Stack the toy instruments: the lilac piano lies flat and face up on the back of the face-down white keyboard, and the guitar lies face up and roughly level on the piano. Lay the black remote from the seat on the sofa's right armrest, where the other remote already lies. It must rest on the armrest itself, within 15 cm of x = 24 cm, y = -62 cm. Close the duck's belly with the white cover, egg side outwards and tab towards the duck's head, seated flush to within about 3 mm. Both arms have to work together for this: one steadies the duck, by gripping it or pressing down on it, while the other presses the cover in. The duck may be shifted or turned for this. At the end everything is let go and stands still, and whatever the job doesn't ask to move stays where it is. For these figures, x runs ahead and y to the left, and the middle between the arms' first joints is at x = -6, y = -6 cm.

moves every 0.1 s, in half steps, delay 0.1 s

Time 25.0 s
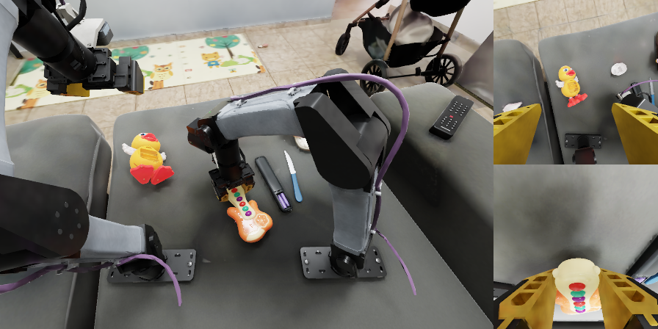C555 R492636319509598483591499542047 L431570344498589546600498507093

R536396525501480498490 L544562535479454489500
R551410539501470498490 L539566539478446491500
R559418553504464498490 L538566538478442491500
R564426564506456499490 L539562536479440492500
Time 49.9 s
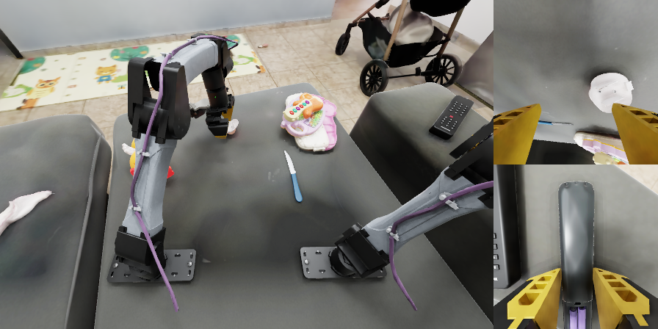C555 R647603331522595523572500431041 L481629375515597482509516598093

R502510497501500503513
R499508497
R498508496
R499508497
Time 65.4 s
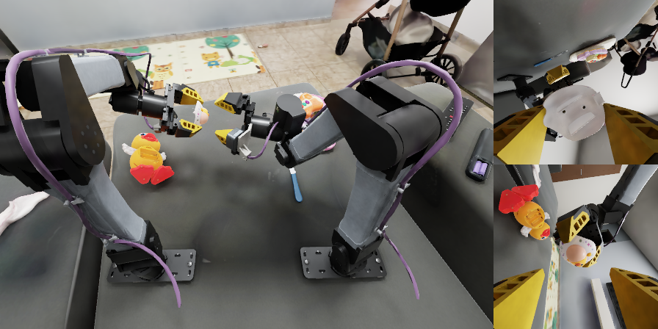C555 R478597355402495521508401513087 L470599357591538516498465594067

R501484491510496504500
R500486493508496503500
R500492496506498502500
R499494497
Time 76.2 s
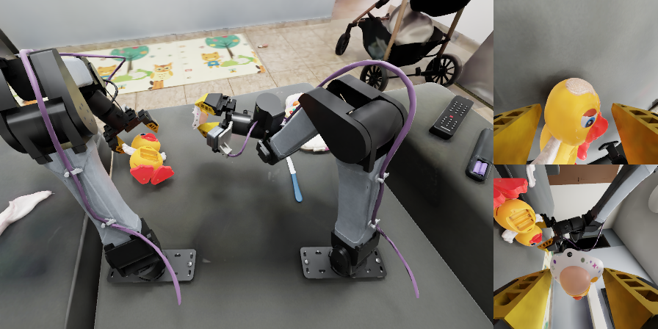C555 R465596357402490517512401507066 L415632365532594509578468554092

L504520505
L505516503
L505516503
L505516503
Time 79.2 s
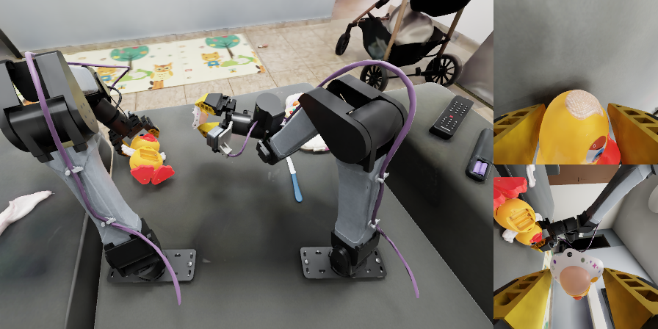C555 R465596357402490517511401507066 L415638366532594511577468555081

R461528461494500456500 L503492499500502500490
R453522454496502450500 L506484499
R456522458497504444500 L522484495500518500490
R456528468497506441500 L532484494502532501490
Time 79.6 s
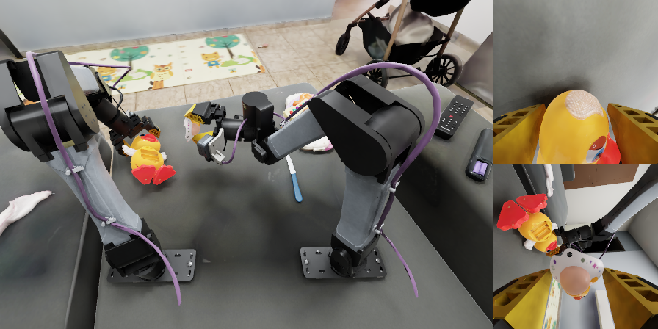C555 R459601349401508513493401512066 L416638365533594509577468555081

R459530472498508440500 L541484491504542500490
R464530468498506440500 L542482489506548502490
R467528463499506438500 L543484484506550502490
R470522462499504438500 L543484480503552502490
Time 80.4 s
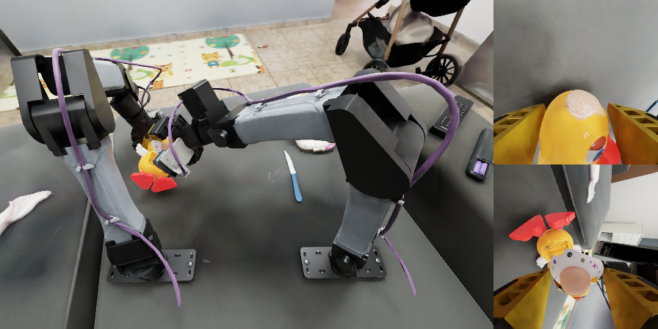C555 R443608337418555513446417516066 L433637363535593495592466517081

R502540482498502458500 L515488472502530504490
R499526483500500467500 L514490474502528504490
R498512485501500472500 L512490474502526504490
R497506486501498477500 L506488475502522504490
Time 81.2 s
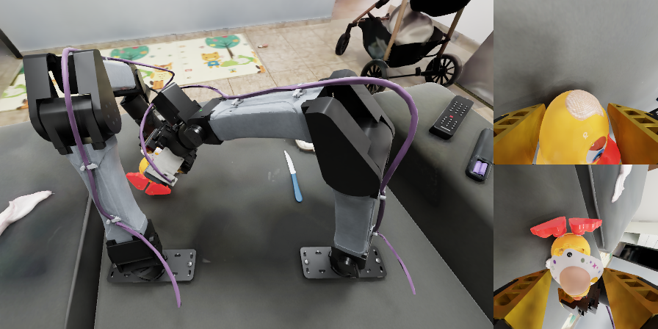C555 R441616334433573512429432520066 L439638360535593488594465499081

R500494496503498495500 L492504486504508505490
R499492494503496495500 L492504486504506505490
R498490496 L491504487504506505490
R498492499 L491504487504506505490
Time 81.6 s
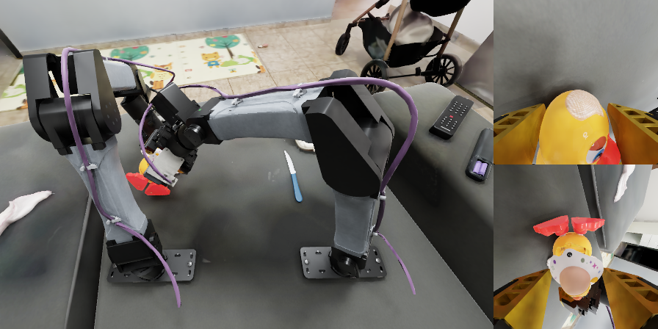C555 R442616333434575512428434519066 L439638360535593488594465498081

L491504487504506505490
L491504492502506504490
L490500501504504505485
L491500504502502504492
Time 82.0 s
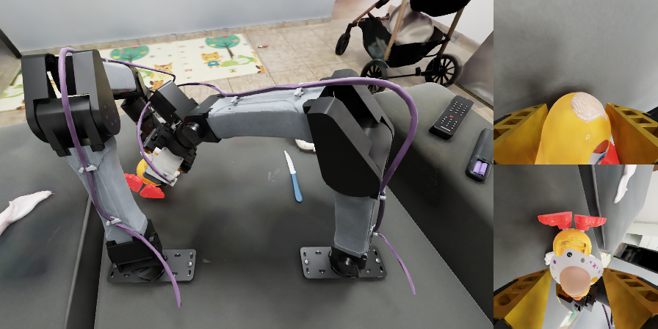C555 R442615333435575512427434518066 L440638358535593487593464496076

L492500502502502504492
L492500502502502504492
L491500504
L492500502
L492500502
L492500502
L493500503
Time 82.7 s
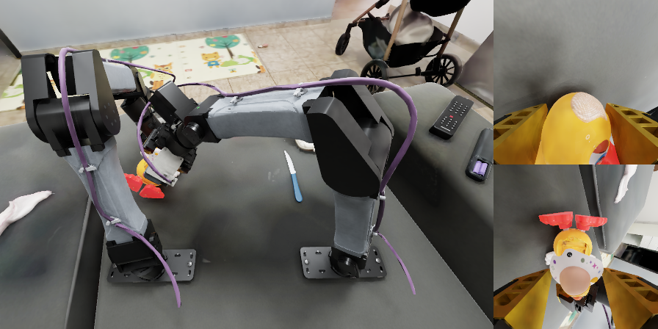C555 R442615333435575512427434518066 L440638358535593487593464496076

L493500503
L493500503
L493500503
L495500504
L495500504
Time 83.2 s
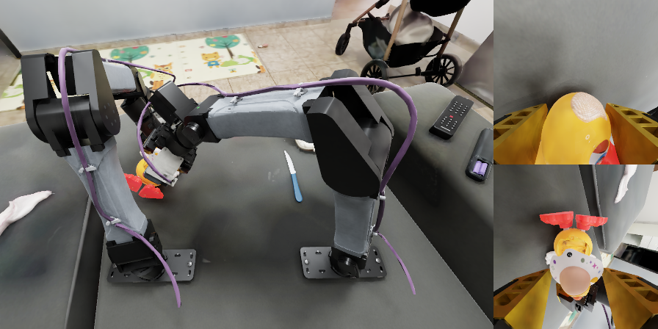C555 R442615333435575512427434518066 L439638358534593487593465495076

L497500505
L497500505
L498500503
L498500503
L498500503
L500500504
L500500504
L500500504
R488512500497506501500 L498500503
R481522500496508502500 L500500504
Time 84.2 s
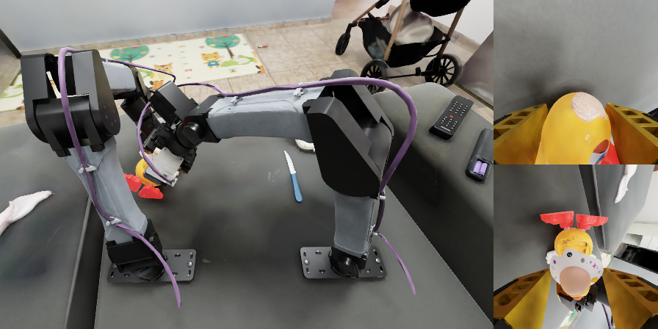C555 R442615333435575512427434518066 L439638358533593487594466494076

R476526501494512501500 L500500504
R477524502496510502500 L500500504
R480514506498510503500 L498498503
R483508508501508506500
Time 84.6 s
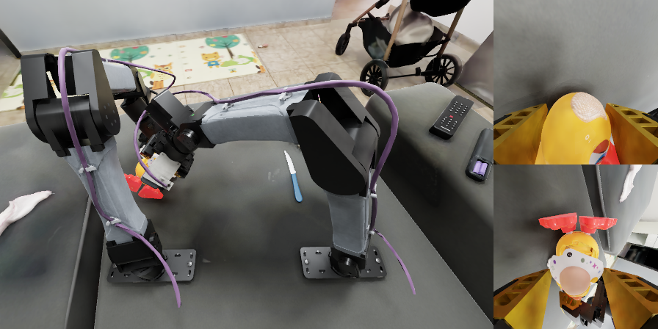C555 R439621333437577511426436522066 L439638358533593487594466494076

R486500508501506506500
R485502505501504506500
R485506505
R485512505
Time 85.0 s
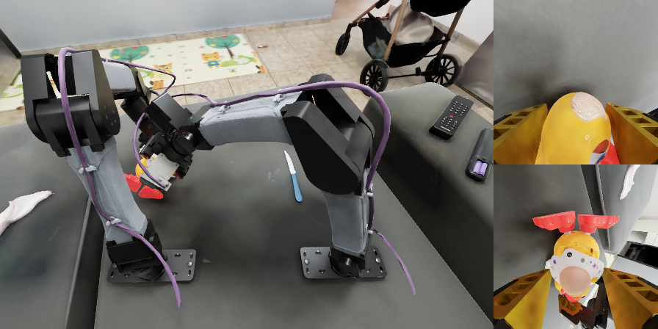C555 R438622334436576512427435523066 L439638358533593487594466495076

R486510503
R489502503
R492496502
R493494500
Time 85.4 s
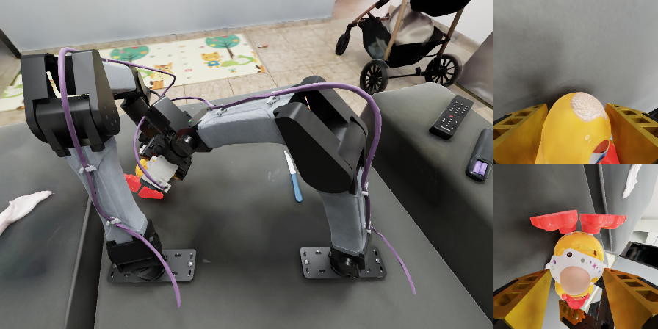C555 R437624334436576512427435523066 L439638358533593487594466495076

R494494501
R494494501
R496496500
hold
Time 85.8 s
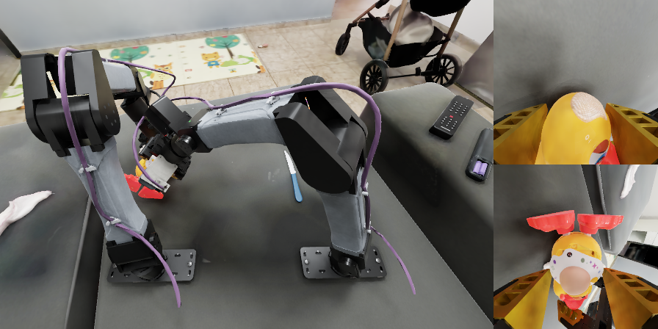C555 R436624334435575512428434523066 L439638358533593487594466495076

hold
hold
hold
hold
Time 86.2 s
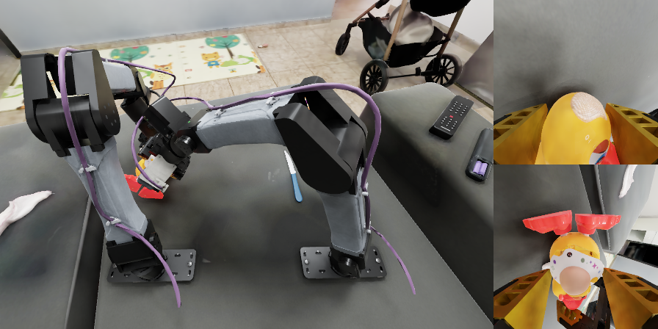C555 R436623334435575513429434523066 L439638358533594487594466495076

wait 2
R500502500500500496500
R496506502501500491500
R496508502500500493500
R497516501498498492500
R508524495496498491500
R508522495496498491500
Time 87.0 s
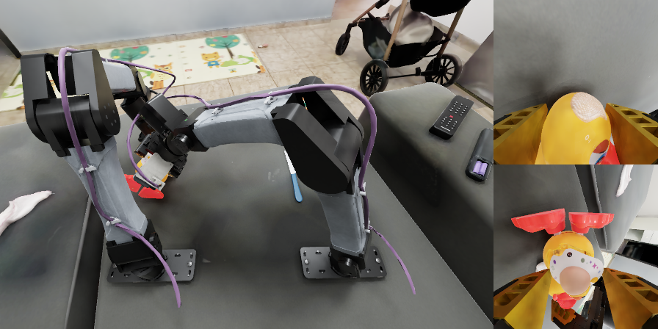C555 R434622335434574515429433523066 L439638358533594487594467495076

R510522495496498491500
R510522495496498491500
R510522495496498491500
R510522495496498491500
R510520495496498491500
R510520495496498491500
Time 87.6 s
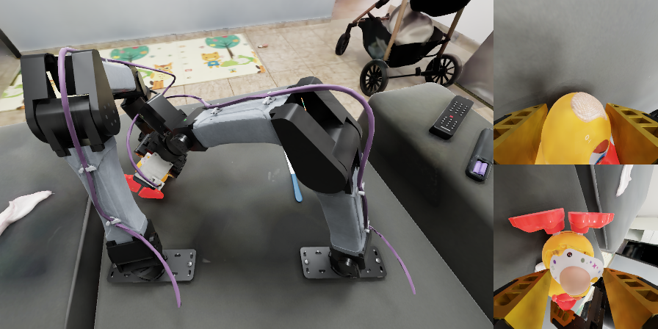C555 R434622335434574515429433523066 L439638358532594487594467495076

R511520493498498492500
R511520493498498492500
R510518495497500493500
R510518495497500493500
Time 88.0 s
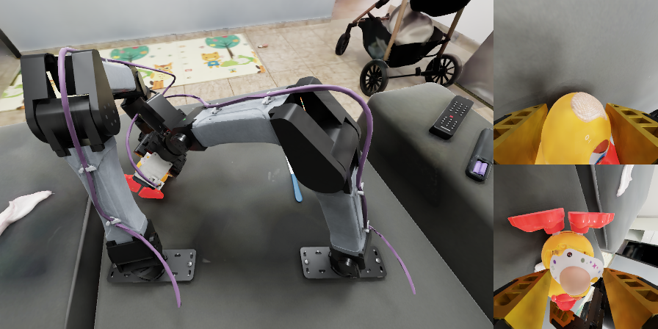C555 R433622335435574514429433522066 L439638358532594487594467495076

R510518495497500493500
R510516495497500493500
R510516495497500493500
R510516495497500493500
R510516495497500493500
R510516495497500493500
R510516495497500493500
R510516495497500493500
R510516495497500493500
R509516496497500493500
R509514496497500493500
R509508496497500493500
R509502496497500493500
R509494496
R508488498
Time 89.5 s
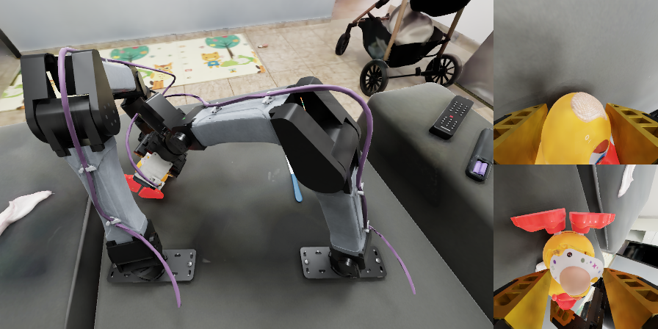C555 R434623335436576514427435522066 L439638358532594487594467495076

R501484503
R489470507504502509500
R486470508504502509500
R486470508503502511500
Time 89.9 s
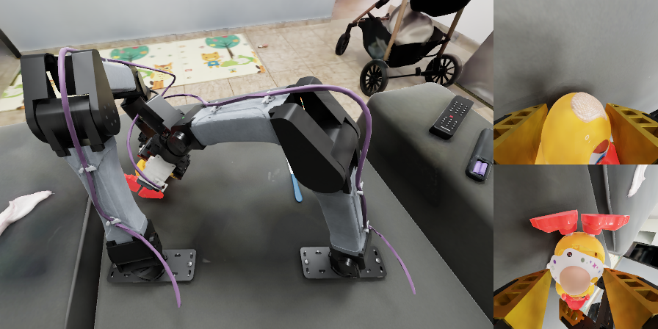C555 R436625334440579512424439523066 L438638358532594487594467495076

R486470508503502511500
R486470508503502511500
R487470506503502511500
R487470506503502511500
R487472506503502511500
R487472506503502511500
R487472506504500509500
R490474505504500509500
R490474505504500509500
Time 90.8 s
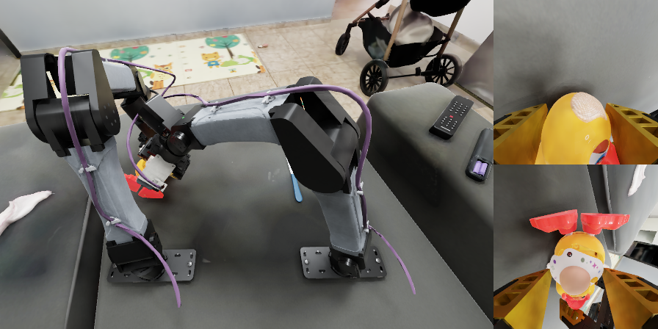C555 R436625334440579512424439524066 L438638358532594487594467495076

R490474505504500509500
R490476505505500508500
R490476505505498508500
R490476505505498508500
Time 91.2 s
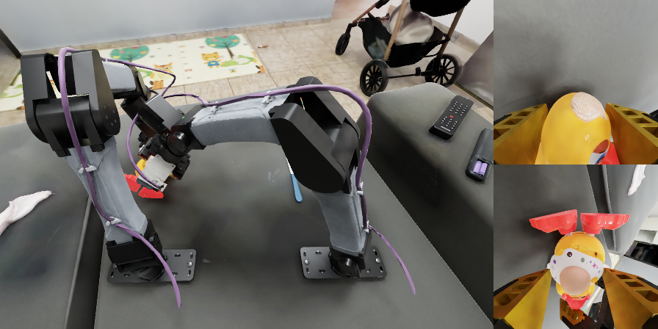C555 R436625334440579512424439525066 L438638358532594487594467494076

R490476505505498508500
R490476505505498508500
R491478504503498507500
R491482504503498507500
R493488503
R496494502
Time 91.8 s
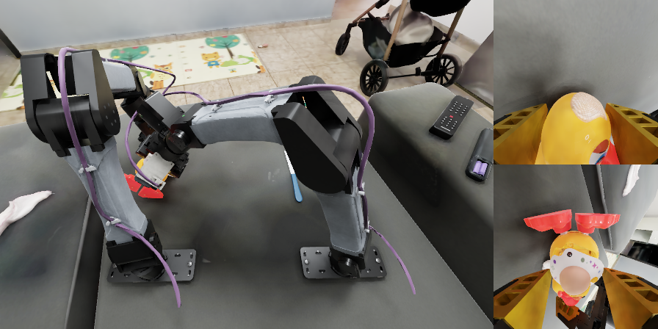C555 R435622335438578513426437524066 L438638358532594487594467494076

hold
hold
hold
hold
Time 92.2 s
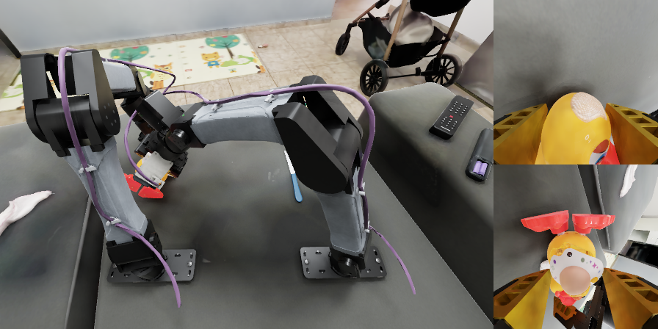C555 R435621335437577513427436523066 L438638358532594487594467494076

hold
R506508499499500497500
R508512498498500496500
R508512498
R509512496
R509512496
R508514495
R508512495
R508512495
R509512496
R508512495
R508512495
R508512495
R508512495
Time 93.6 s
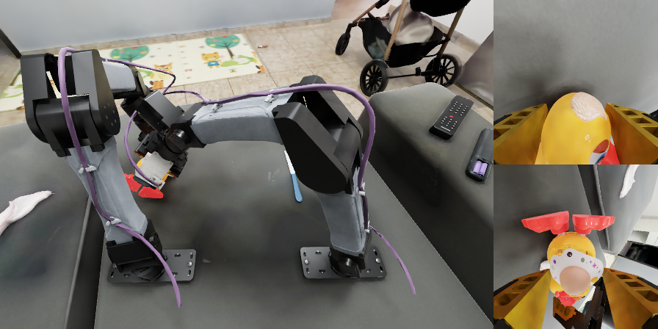C555 R435622334437577513426436523066 L438638358532594487594467494075

R507510497
R506506499
R503504499
R503504499
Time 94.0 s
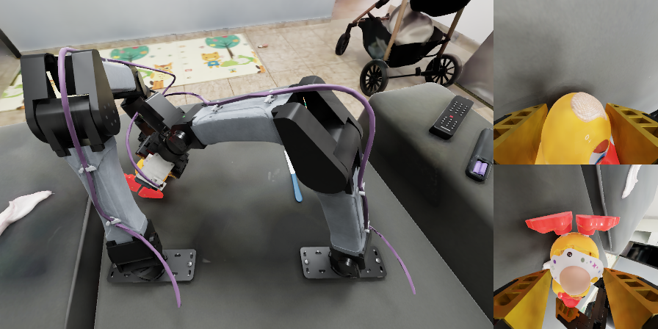C555 R436623334438578512426437523066 L438638358532594487594467494075

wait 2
R499504502497498501500
R497506505498496503500
R494510506
R495512508
R494516510
R491520511
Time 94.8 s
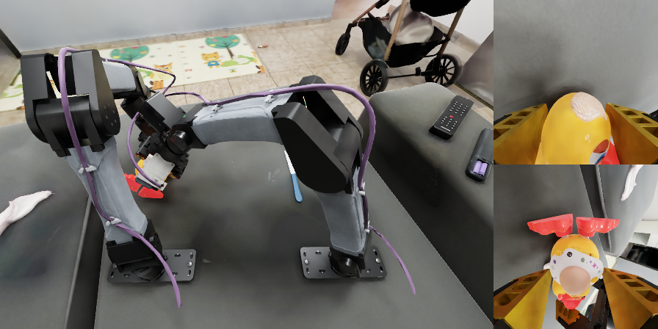C555 R436623333437577510426437523066 L438638358532594487594467494075

R491520511
R490520512
R493520512
R491520511
R491520511
R493520512
R493520512
R495522508
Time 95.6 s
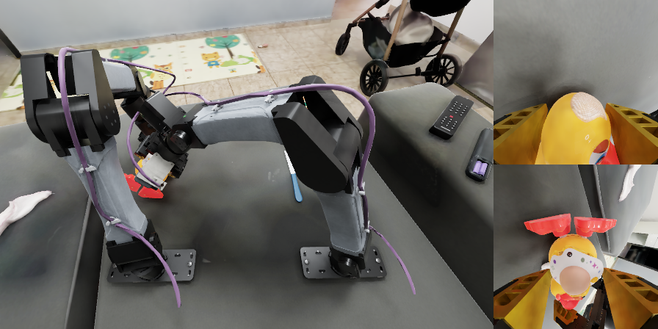C555 R435622334436576510427436522066 L438638358532594487594467494075

R497520505
R497508501
hold
hold
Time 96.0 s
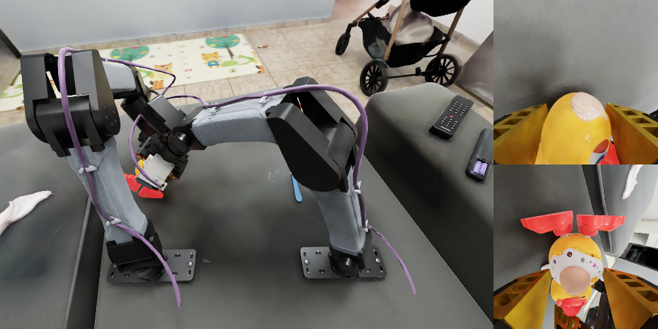C555 R434625335436576510427436522066 L438638358532594487594467494075

hold
R500500500500500500522
R500500500500500500522
R500498500500500500513
hold
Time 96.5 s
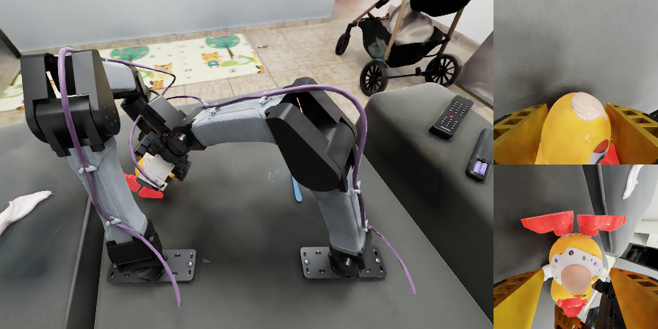C555 R434625335436577510426436522087 L438638358532594487594467494075

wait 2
R506490499
R512482496
R519470493
R528460489
R537448486
R546436484
R540442485
R532458487
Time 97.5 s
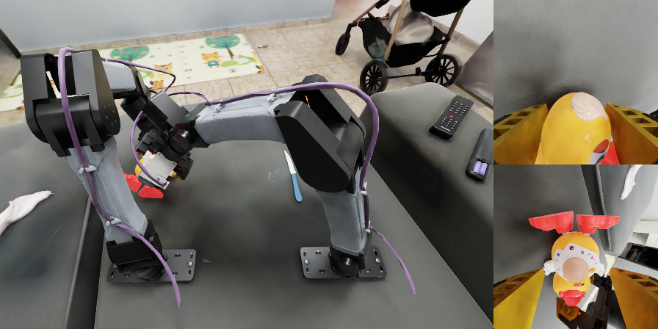C555 R437621334436576511427436522087 L438638358532594487594467494075

R525478487497500498495
R523490486495500497495
R521488485497500498489
R520488487497500498489
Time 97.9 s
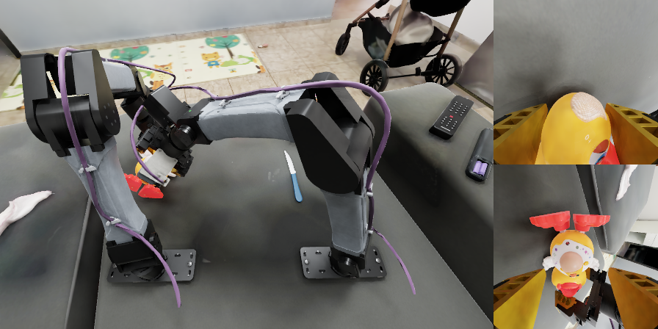C555 R438619334436576511427435522081 L438638358532594487594467494075

R516486489498500499489
R508484495499500502489
R498494499499500502489
R493510503500500500489
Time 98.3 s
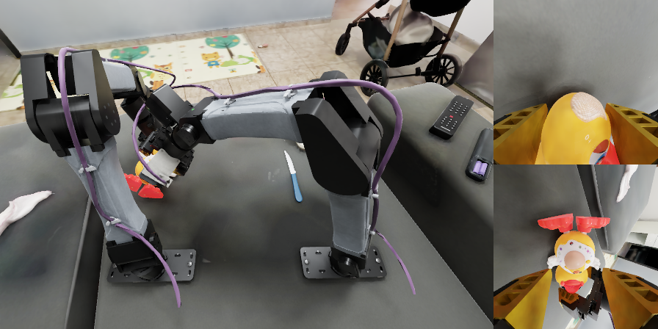C555 R440617333436576510427436522064 L438638358532594487594467494075

R491520504498500499489
R487526506498500499489
R485528505498500499489
R483532508498500499489
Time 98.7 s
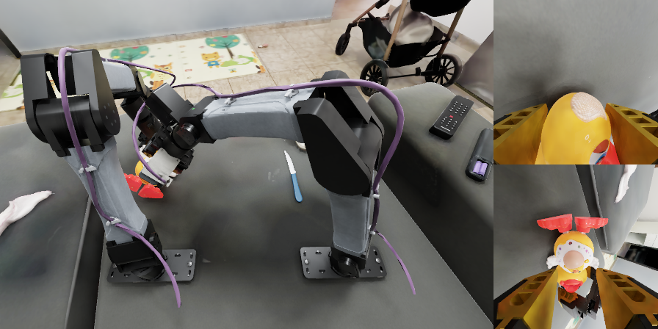C555 R440617333436576510427436522047 L438638358532594487594467494075

R479536511500500500489
R477540509500500500489
R477538509500500500489
R477534509500500500489
